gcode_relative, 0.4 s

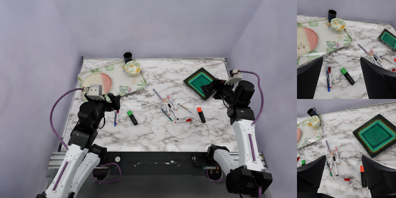R 315 -274 266, 91 28 -32, 18 -93 -33, 83. L 255 234 272, 97 -20 -15, -16 -96 25, 83. Camera -160 54 966, 50 -1 -87, 0 -100 1

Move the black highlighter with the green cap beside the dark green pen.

T1 G91 G1 X-6.6 Y32.3 Z-12.9 A-1.7 B0.5 C1.6 S83.4
T2 G91 G1 X-0.2 Y0.3 Z-11.7 A1.5 B1.6 C-6.4 S83.4
